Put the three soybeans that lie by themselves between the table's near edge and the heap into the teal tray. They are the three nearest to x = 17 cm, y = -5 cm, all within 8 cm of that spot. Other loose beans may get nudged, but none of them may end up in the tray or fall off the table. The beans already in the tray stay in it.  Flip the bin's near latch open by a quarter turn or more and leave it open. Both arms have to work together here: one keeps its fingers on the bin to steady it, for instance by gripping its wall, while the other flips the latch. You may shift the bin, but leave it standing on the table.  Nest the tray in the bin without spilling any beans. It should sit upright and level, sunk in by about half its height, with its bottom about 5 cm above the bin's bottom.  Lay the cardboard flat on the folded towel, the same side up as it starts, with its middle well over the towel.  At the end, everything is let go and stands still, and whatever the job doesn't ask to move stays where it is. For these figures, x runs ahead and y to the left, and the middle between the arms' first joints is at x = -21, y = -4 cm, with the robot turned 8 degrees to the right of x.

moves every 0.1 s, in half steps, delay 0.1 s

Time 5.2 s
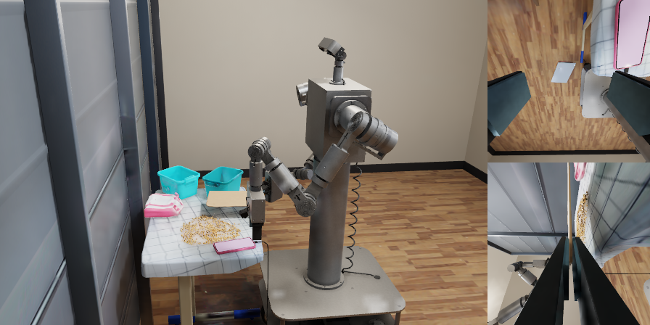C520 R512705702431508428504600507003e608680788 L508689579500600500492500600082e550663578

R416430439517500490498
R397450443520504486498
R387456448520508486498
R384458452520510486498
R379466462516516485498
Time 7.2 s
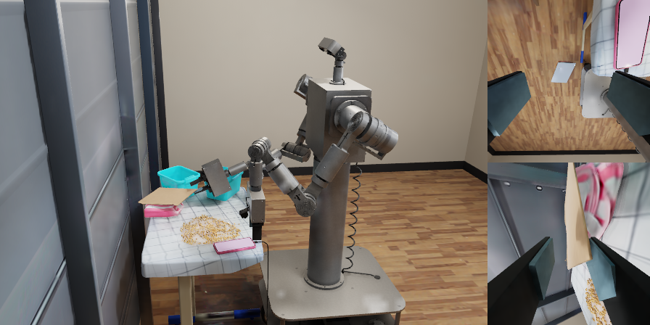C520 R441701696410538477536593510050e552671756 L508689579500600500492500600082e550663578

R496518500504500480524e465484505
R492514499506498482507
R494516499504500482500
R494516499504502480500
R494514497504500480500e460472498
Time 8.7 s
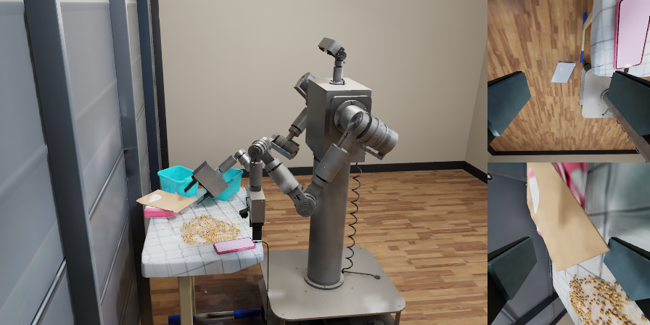C520 R440710696425564481562577515074e540663754 L508689579500600500492500600082e550663578

hold
R522498498
R545498496
R542486500508502501463
R527472509516506502463e492494503
R512440519526512503477e473472487
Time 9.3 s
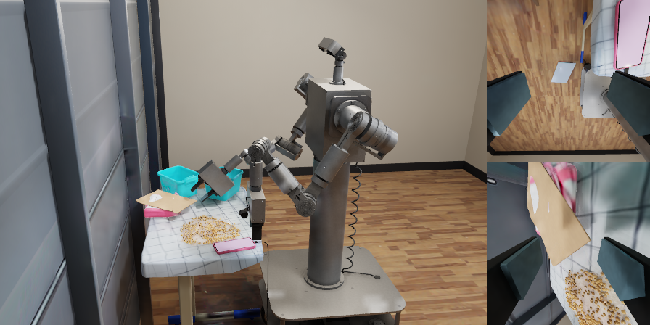C520 R447706697425565487563576518043e541663754 L508689579500600500492500600082e550663578

R501414530538516506494
R491412545542510502500
R484418559544504498500
R471440586543496488500e441454524
R464460601542488480500e435458548
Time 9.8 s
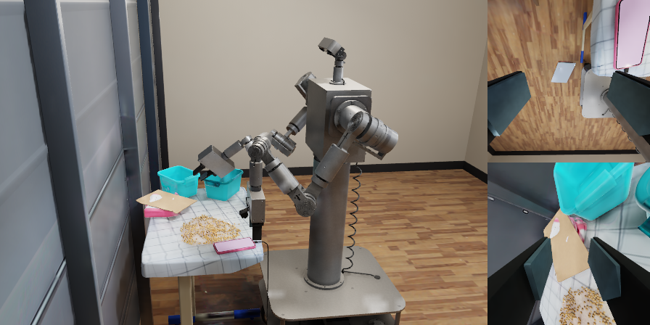C520 R445687711426566517565562543038e533654752 L508689579500600500492500600082e550663578

R464480621541486474500
R474504622537484468500
R484522619532486465500
R493536614526488462500
R497532588519490470500
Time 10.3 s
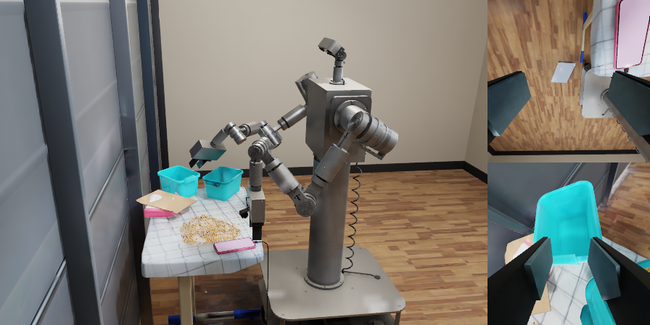C520 R440690742445577531570522568038e522648764 L508689579500600500492500600082e550663578

R497524566514494479500
R498514536507498489500
R499504510
hold
hold
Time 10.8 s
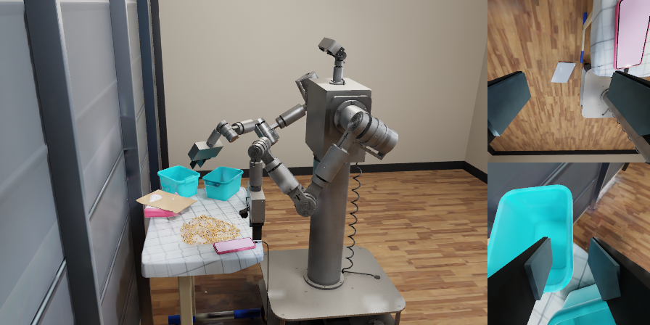C520 R439693751452580535570511571038e520646768 L508689579500600500492500600082e550663578

hold
R496522502
R492544503
R493548505
R493544505
R491536507
R489528509
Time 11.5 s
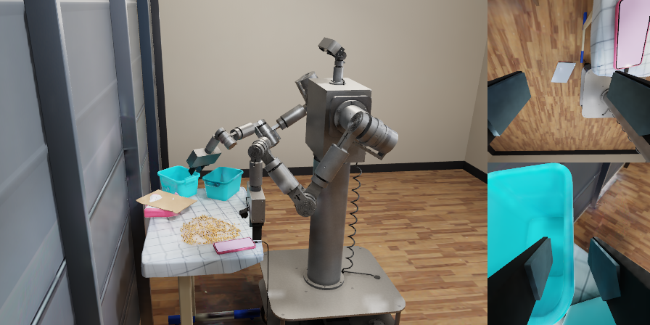C520 R436704753452580535570511571038e521648767 L508689579500600500492500600082e550663578

R493514505500500502462
R500504502500500502462
R500502500500500500478
R500500500500500500492
R500500500500500500491
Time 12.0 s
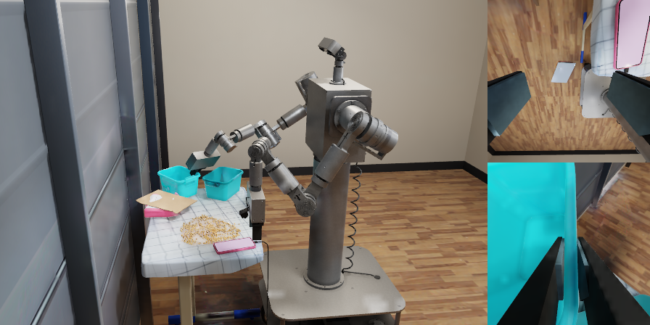C520 R436706753451580535570512571010e521648767 L508689579500600500492500600082e550663578

R500500500500500500491
R508472505
R513444511
R518436518
R522436520
R511464511
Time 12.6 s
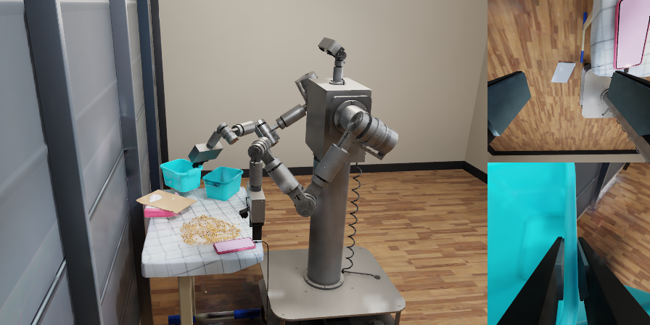C520 R440693756452580535570511571010e520649772 L508689579500600500492500600082e550663578

R500492502
hold
hold
hold
R489490469497494512491
R476480437494488521491
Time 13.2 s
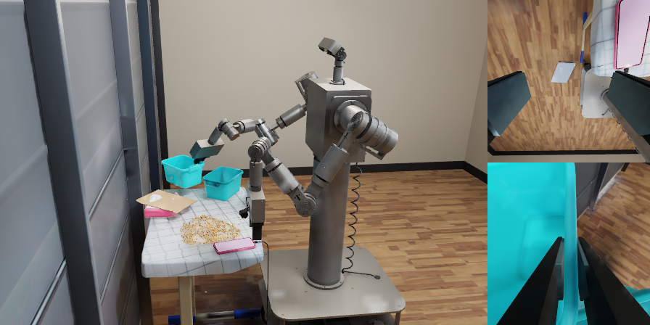C520 R439691755448579534569515571010e521649773 L508689579500600500492500600082e550663579

R483474408493476527491 L489500531504512504460
R493472389493470529491 L476500562505522507460
R526482386498464520491 L465502589507534511470
R551488389501460512491 L459502606511540513488
R572498401506460505491 L456502614511542513493
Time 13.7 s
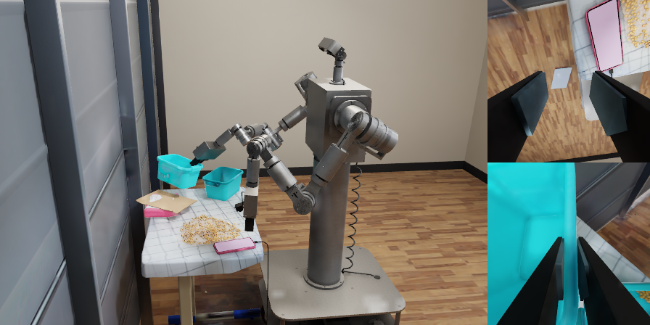C520 R441685727426567512540529587010e525655771 L501689596493600506515495599040e548663584

R585502412508460497491 L456502614511542513500e484490520
R596510423511458493491 L458502614511542513500e482486516
R601516434511456493491 L459502610509542513500
R599528460511456489491 L457500610509542513500
R594534485511456487491 L457500612511542513500
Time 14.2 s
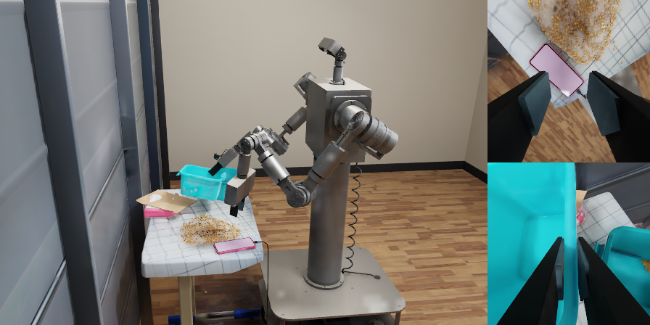C520 R467688707430571488503519598010e532661773 L489690626486597520553490584038e544659591

R588540507511458487491 L457500612511542515500
R584544521511460487491e532532560 L457500612509542515500e470464519
R568544521509466489491e533528552 L456500614509542513500e464454518
R555540516505474490491 L457502608509542513500
R533534511503486494491 L457500606511540513500
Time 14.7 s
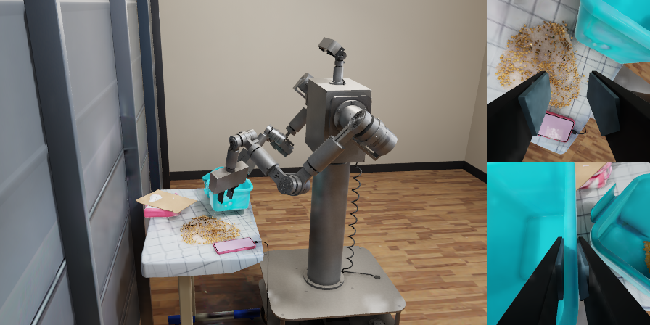C520 R487699711445579474471511595010e538668785 L477691657485592536583493555038e536650599

R515532508502494496491 L459500604511538513500
R508532505 L468498583507530511500e469438533
R504532502 L477498564505524507500e471438525
R502520502 L485498527500512504500
R502506500 L495498506
